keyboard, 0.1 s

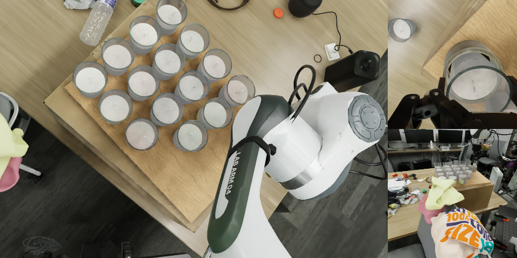R 368 772 105, 2 100 9, -100 2 3, 69. Camera 1114, 25 96 12, 97 -26 0

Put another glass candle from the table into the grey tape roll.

> f1 x41
